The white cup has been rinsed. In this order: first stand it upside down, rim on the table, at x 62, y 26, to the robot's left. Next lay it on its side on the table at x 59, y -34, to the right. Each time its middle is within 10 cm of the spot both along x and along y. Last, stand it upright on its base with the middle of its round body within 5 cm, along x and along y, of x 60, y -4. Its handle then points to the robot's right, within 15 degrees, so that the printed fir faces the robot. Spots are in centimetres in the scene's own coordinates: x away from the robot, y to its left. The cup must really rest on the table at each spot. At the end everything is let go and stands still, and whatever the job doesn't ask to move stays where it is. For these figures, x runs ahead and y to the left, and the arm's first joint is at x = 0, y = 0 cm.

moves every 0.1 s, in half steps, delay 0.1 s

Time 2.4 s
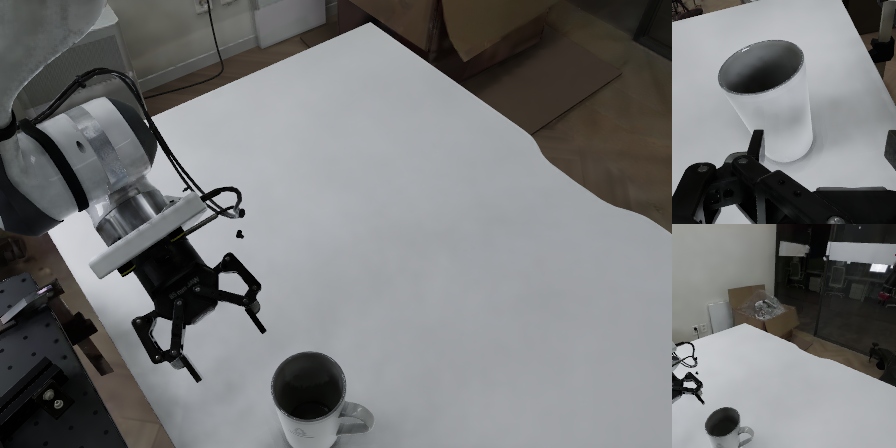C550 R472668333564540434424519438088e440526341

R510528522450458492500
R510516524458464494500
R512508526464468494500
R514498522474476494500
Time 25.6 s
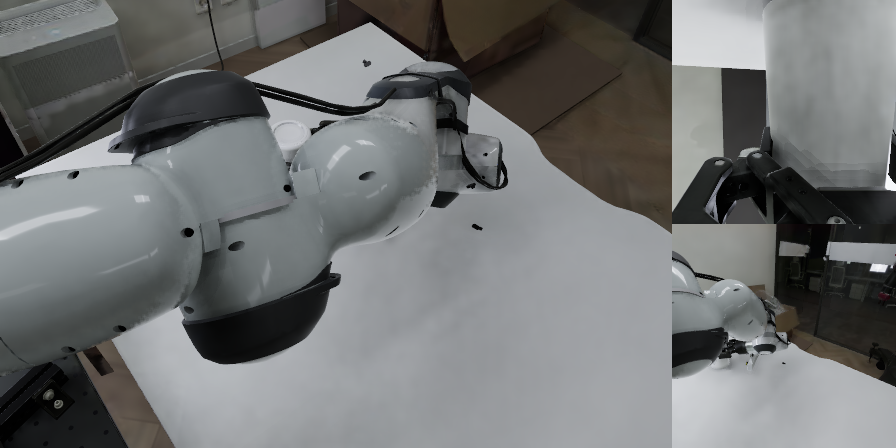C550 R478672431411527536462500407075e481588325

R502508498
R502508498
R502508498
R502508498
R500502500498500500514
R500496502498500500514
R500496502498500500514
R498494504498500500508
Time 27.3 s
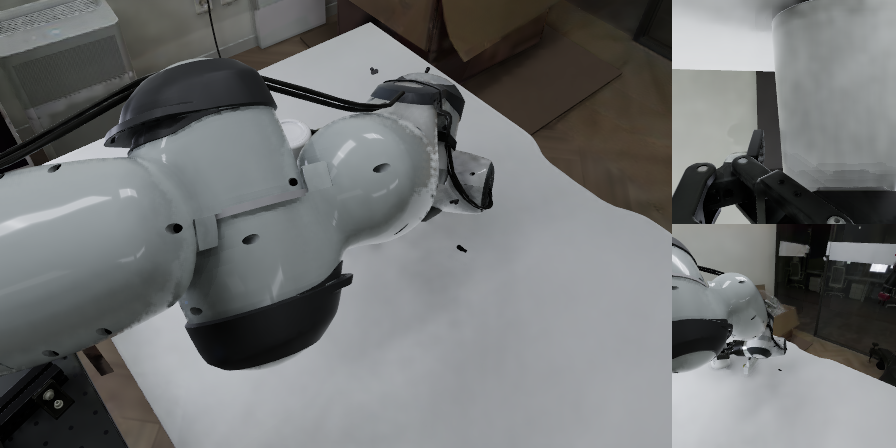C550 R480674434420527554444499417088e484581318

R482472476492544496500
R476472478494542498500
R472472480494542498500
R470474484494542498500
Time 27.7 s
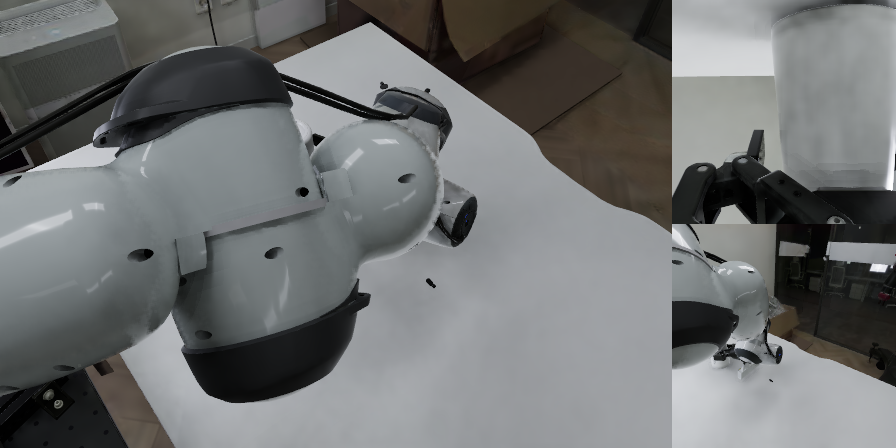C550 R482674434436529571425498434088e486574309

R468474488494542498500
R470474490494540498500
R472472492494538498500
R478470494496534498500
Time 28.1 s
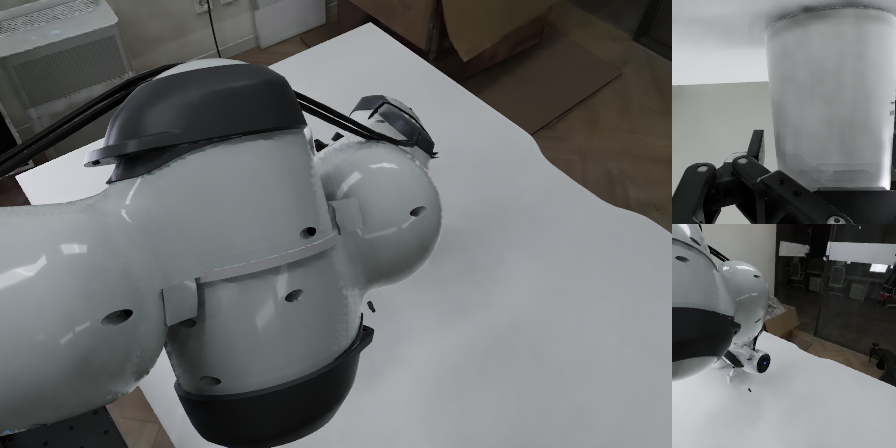C550 R481675434455532583412497453088e488572302

R482470498498532498500e512548418
R486470500500526498500e510564420
R492468502504524498500
R496464502506520498500
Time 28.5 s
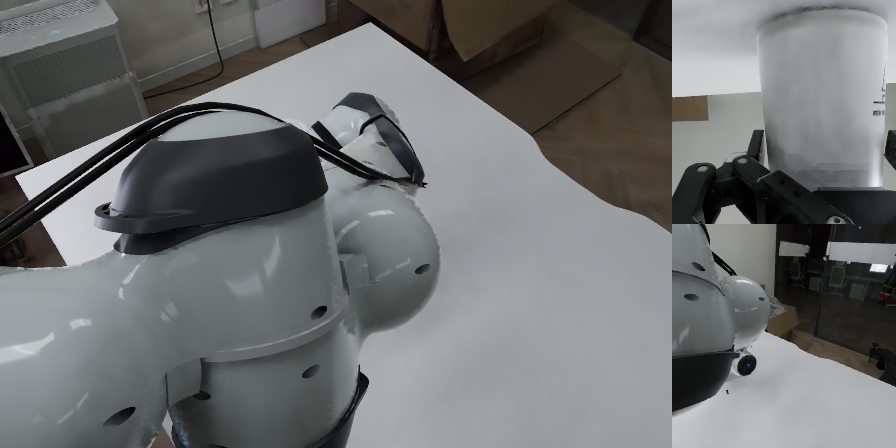C550 R481676434468536588406497467088e489577295

R502462502506516498500
R502460502506510496500
R504458502504506496500e498536456
R500458500502504496500e498524464
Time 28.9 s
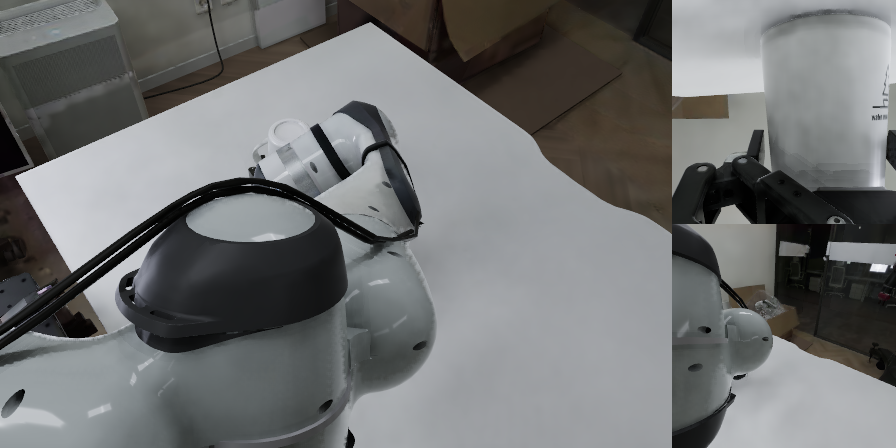C550 R482676434474535590404498473088e489585290

R496458500
R494458500
R494458500
R494458500
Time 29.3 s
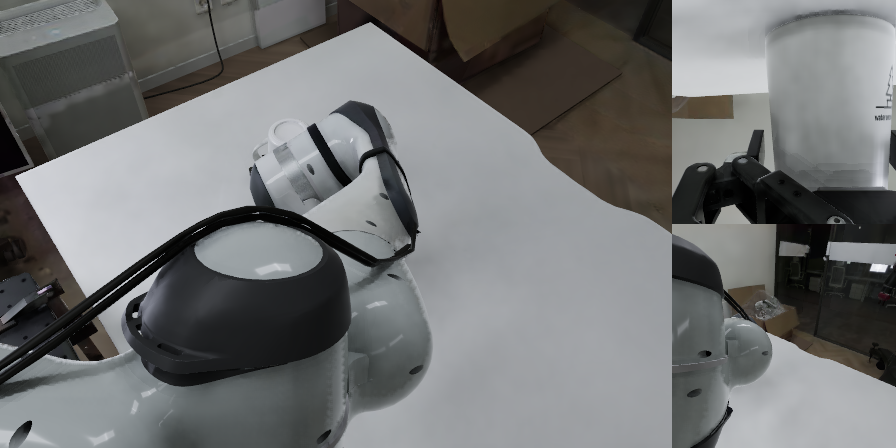C550 R482675435476535590403499474088e489588288

R494464500
R496476498
R496490496
R496500498
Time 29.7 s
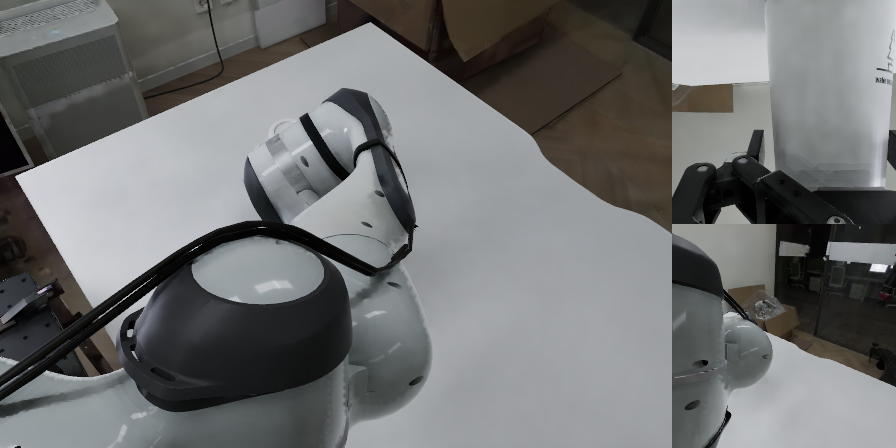C550 R482670435476534591403500474088e489587286

R498504498
hold
R502504502
R502504502
R502504502
R502504502
R502504502
R502504502
R502504502
R502504502
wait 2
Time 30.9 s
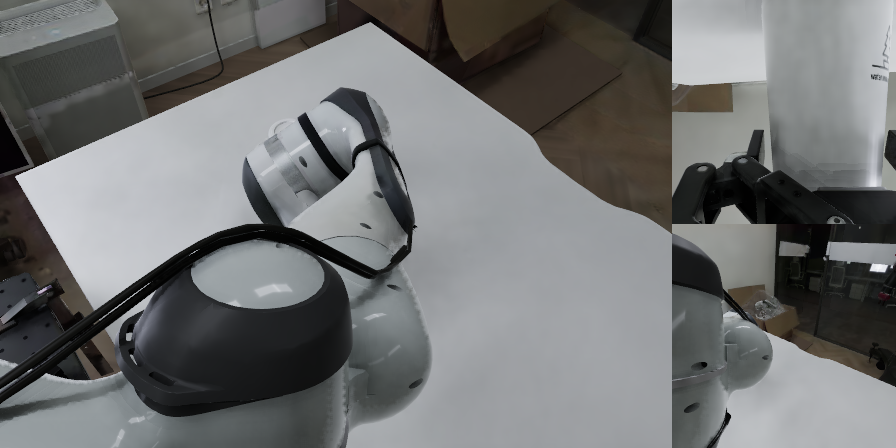C550 R482670435476534591403499474088e489587285

hold
hold
hold
hold
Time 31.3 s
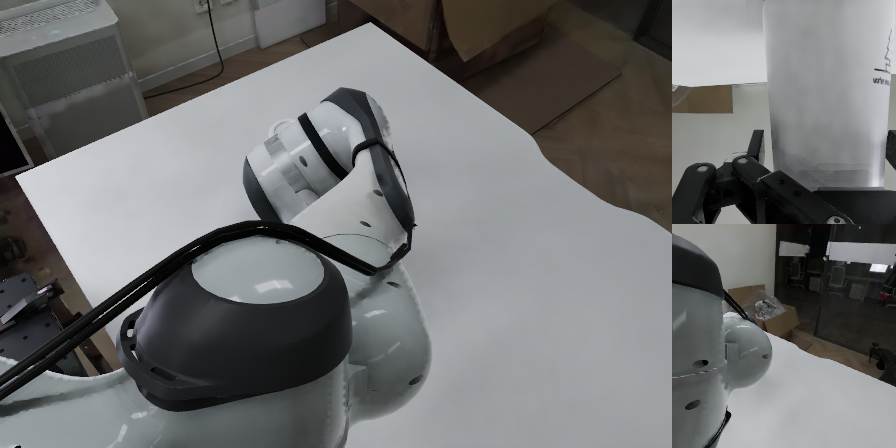C550 R482671435476535591403500474088e489588286

hold
R498498498502500500460
R498498498502500500460
R498498498502500500460
R498498498502500500460
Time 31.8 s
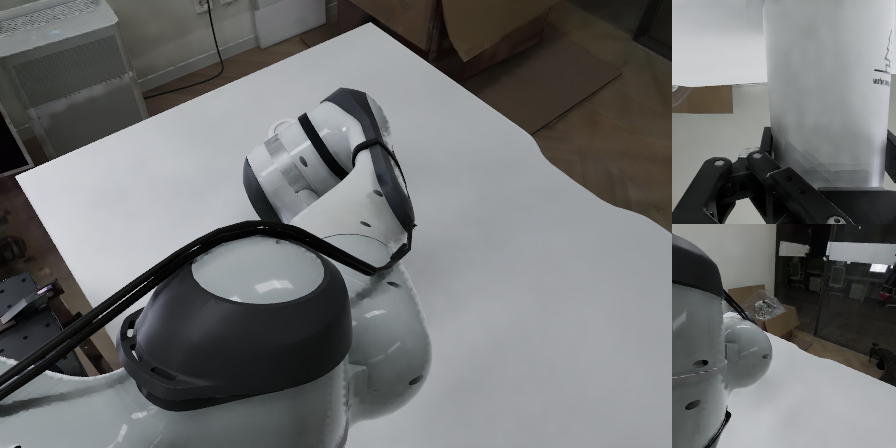C550 R482671435476535591403499474073e489588286

R500498498502500500460
R498498498502500500460
R500498498502500500460
hold
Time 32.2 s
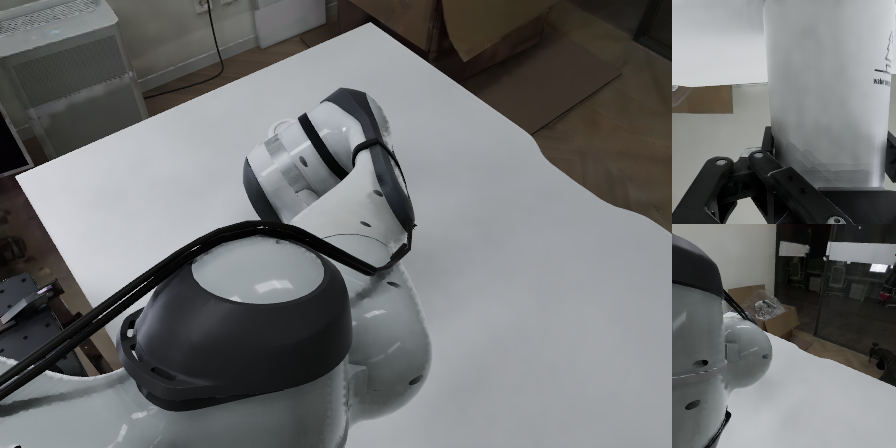C550 R482671435476535591403499474073e489587286

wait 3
R494492496500498500490
R490486496
R496472490498494494490
R504458486498492490490
R538430462488486484490e498362498
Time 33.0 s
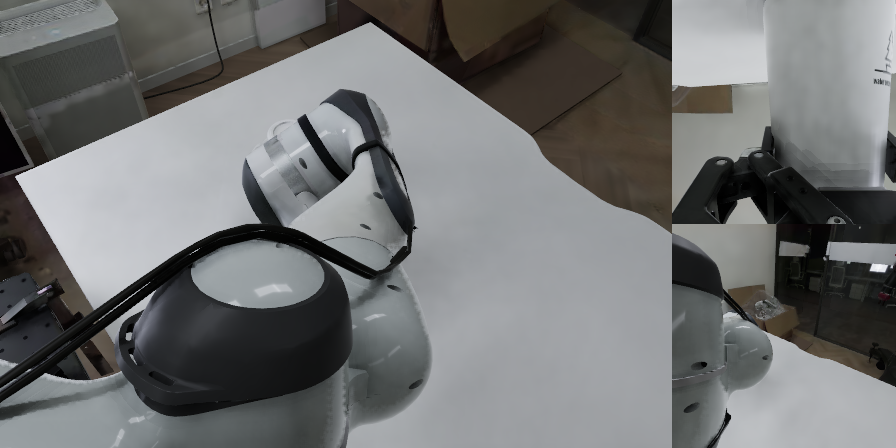C550 R482670434476535590404500474073e489583285

R566404440478478480490e482286510
R602396418466472480490
R624398404456468480490
R614418394446462480490
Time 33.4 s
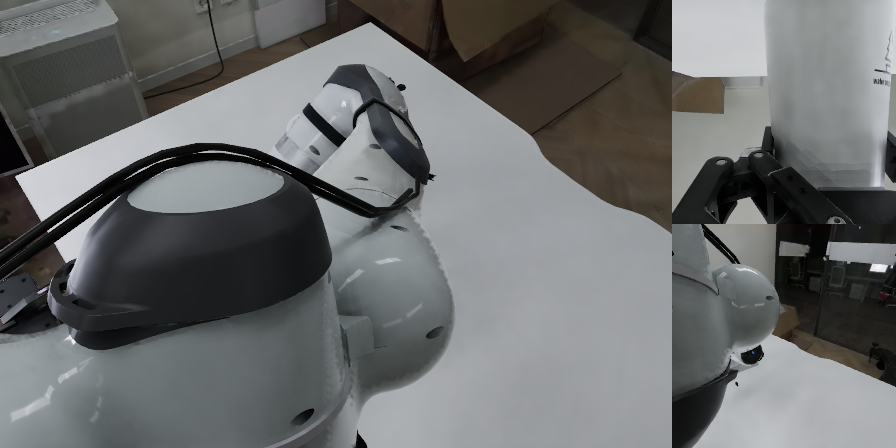C550 R494661424469543585407505463073e486564285

R602432398442460480490
R584448406442462478490
R574462412442464478490
R574476412444466476490
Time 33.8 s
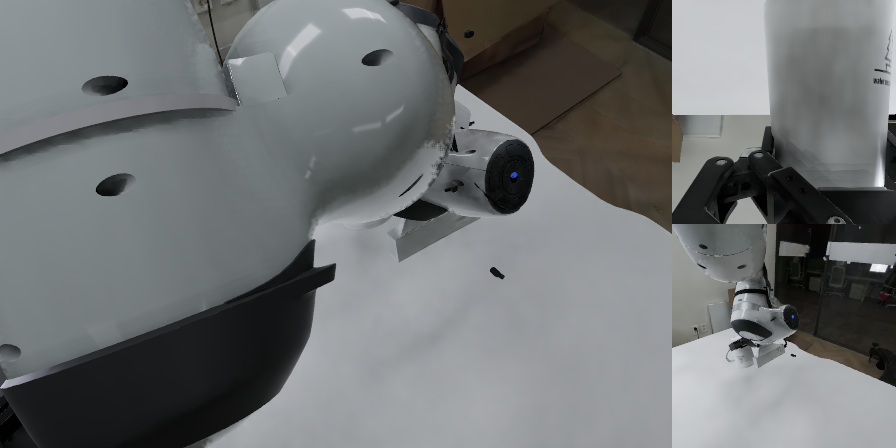C550 R509655405459567562417501444073e478539293

R578482410448470476490
R586488408450474474490
R590490408450478472490
R594494408450482470490
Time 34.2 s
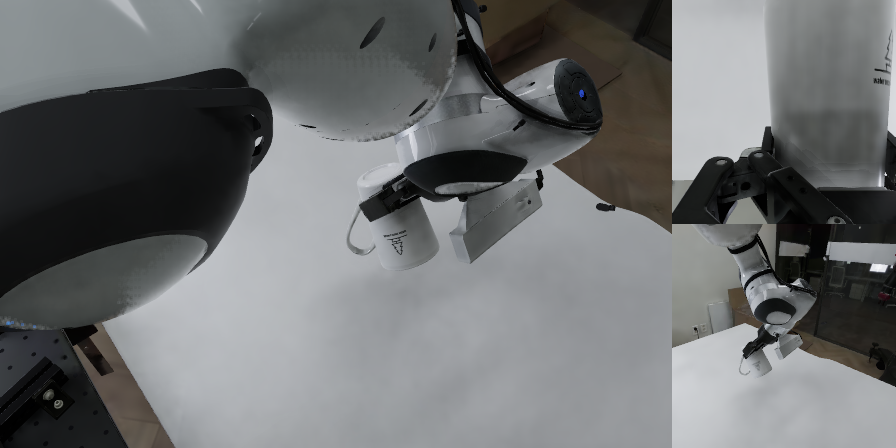C550 R520657385461586533427493432073e472531300

R596496410450484470490
R590514412450488472490
R584532412450492474490
R588538412450496474490
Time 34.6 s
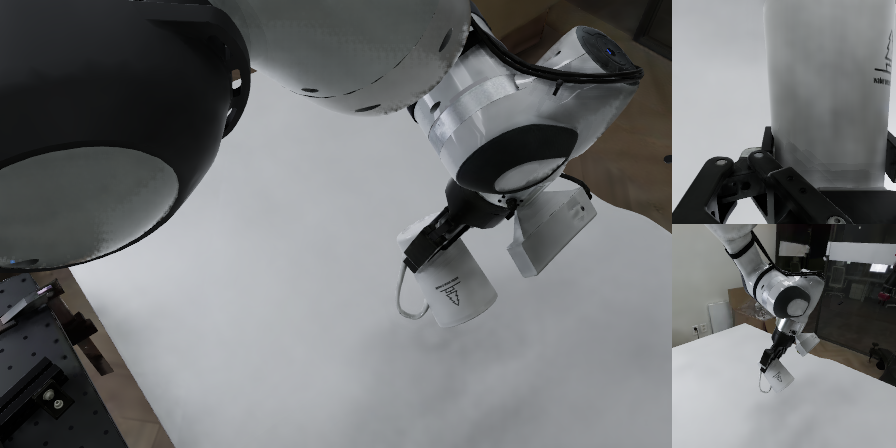C550 R533661364472596504431483429073e471531305

R596540416450500474490
R604542420452504472490
R612544424452508472490
R610550432454512474490
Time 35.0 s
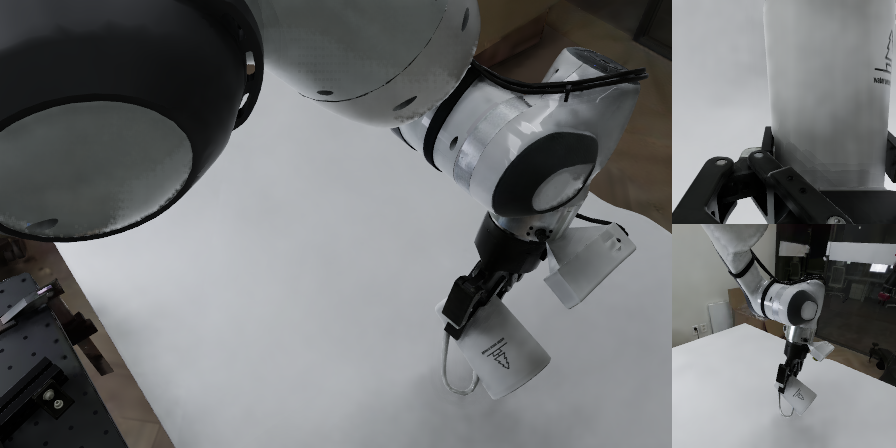C550 R546669343484596477428472436073e473535310

R606554438454514476490
R596558454460514480490
R588560466466514482490
R574558484474510486490
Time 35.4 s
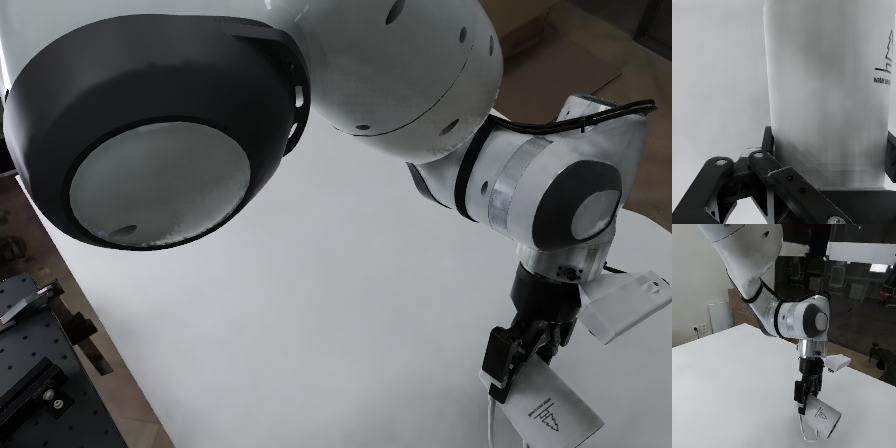C550 R557677326489589456421465449073e477546315

R566556496480508488490
R552548510488506490490
R544542520492504492490
R536532532498502492490
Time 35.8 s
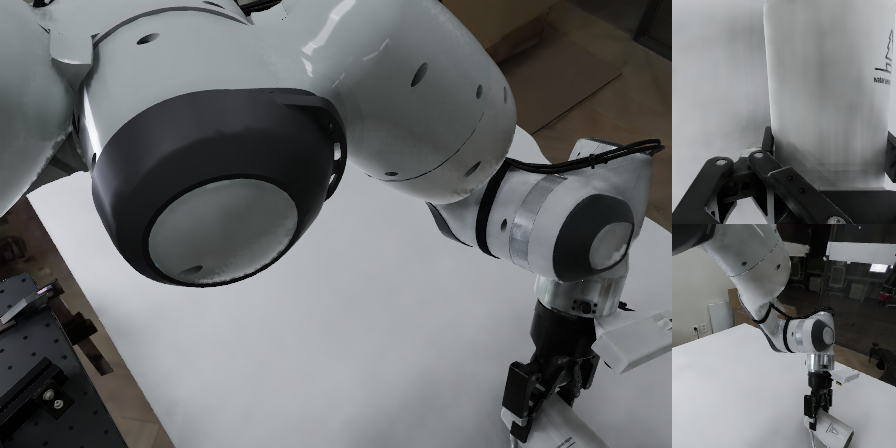C550 R563685318489585448418462456073e480556317

R532524540500500492490
R526520548502498492490
R520520552504498494490
R518520552504498494490
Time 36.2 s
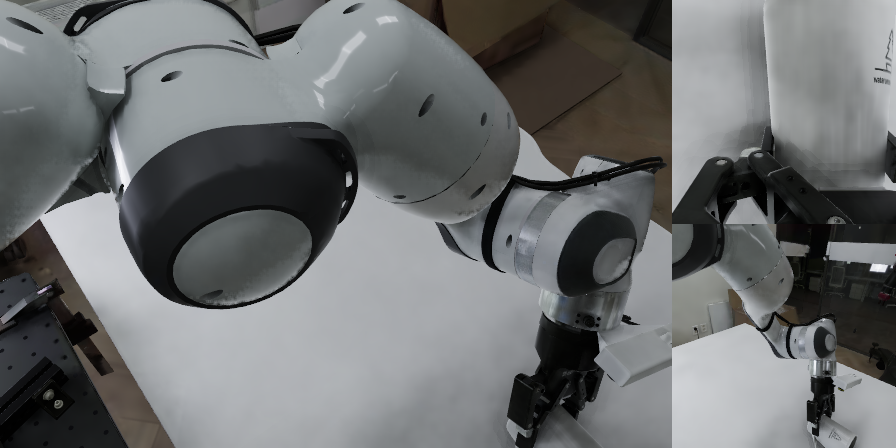C550 R565688318489584448418463457073e482560317

R516524552504498494490
R510524550504498494490
R508524548504498496490
R508524548504498496490
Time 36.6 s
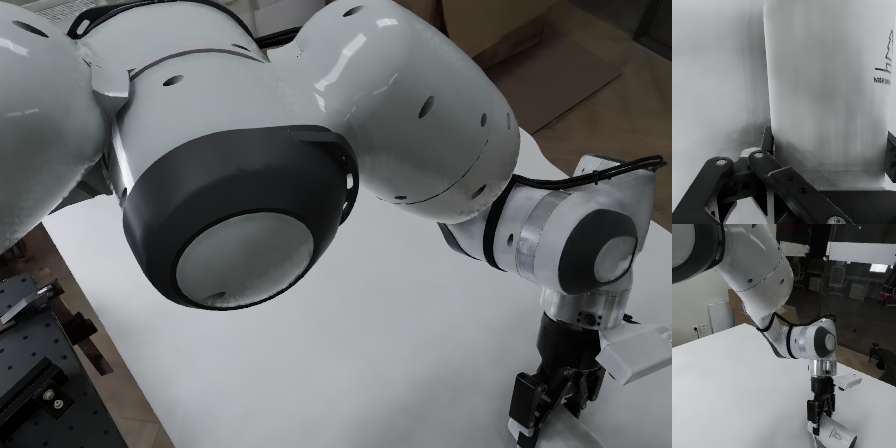C550 R565688318489584447418462458073e482561318

R508524548504498496490
R508524548504498496490
R508524548504498496490
R508524548504498496490
R506524546504498496490
R502524538506498496490
R500524530506500496490
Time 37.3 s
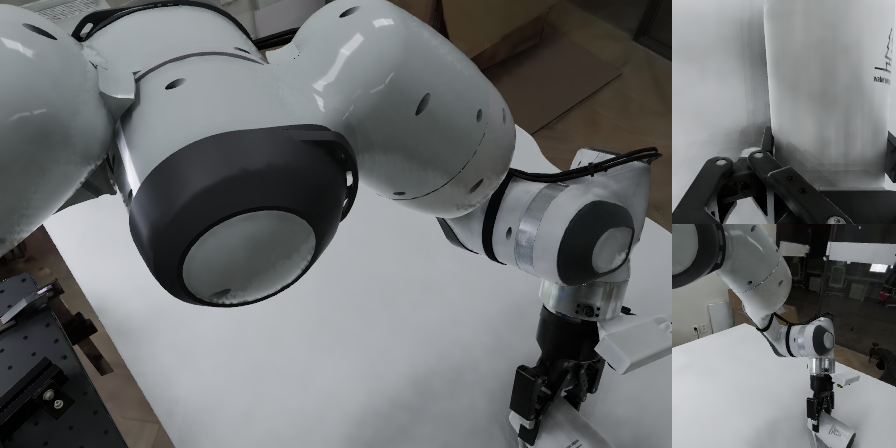C550 R566688321490584446418463457073e482562319

R500524526506500498490
R500524524506500498490
R500524522506500498490
R498524520506500498490
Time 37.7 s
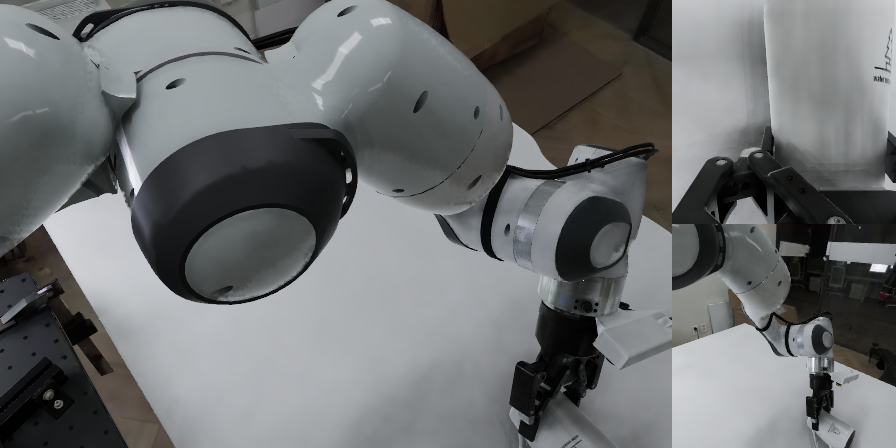C550 R566688321491584446418463457073e481563319

R498524518506500498490
R498524518506500498490
R500510508506500498515
R500498500508500498515
R500498500508500498515
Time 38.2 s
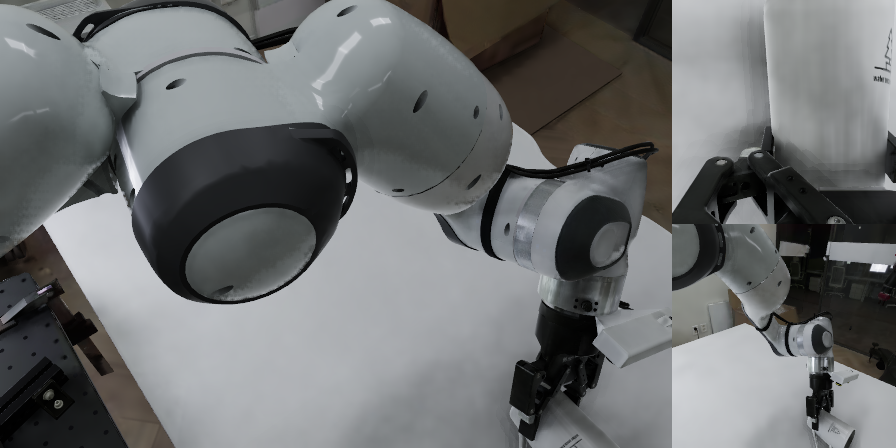C550 R566688322491584447418464456079e482563319

R498498498506502500509
R500488496506502500500
R502484498508504502500
R504480500514504504500
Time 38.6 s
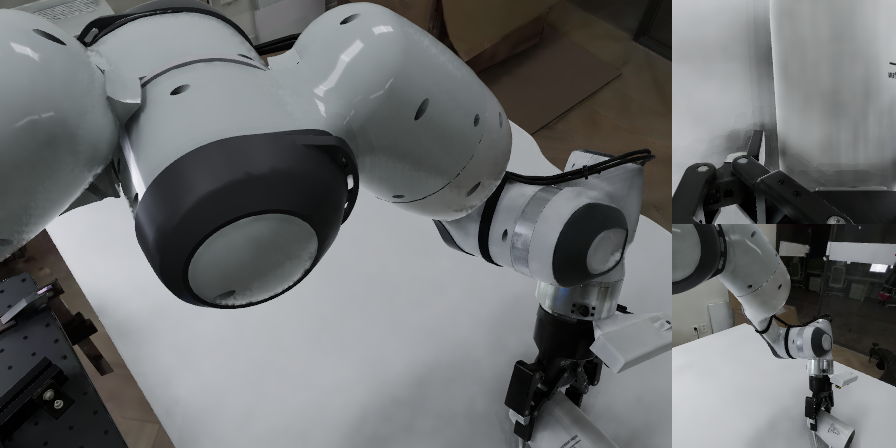C550 R566690321491584447418464456088e482564319

R506478502520506506500
R508476504530508510500
R508472506538510514500
R508472504544510518500
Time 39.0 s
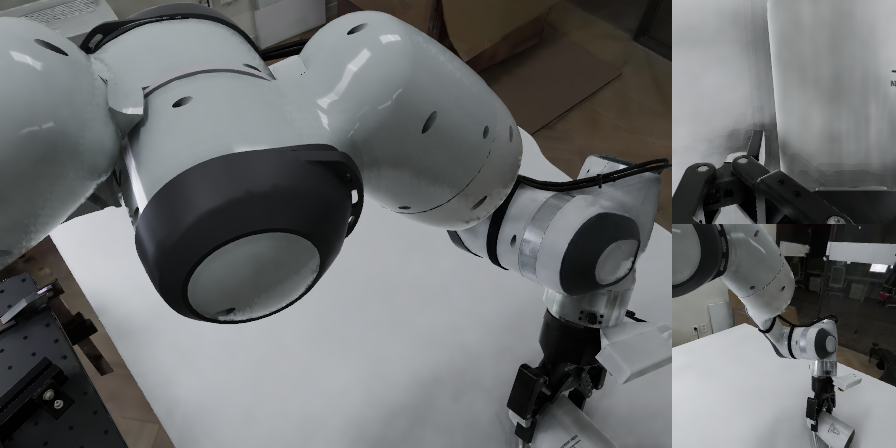C550 R567691321487588455416465458088e483564315

R508472502546510518500
R506474502548510520500
R502476504548510520500
R498480508546510522500
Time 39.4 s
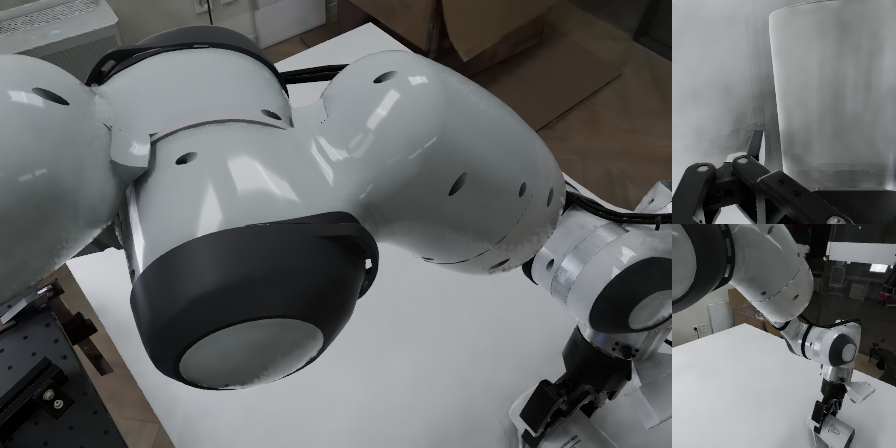C550 R568690320477594475415468457088e486564306

R496482508544508522500
R496486512540506520500
R498486514538506516500
R498484516534504514500
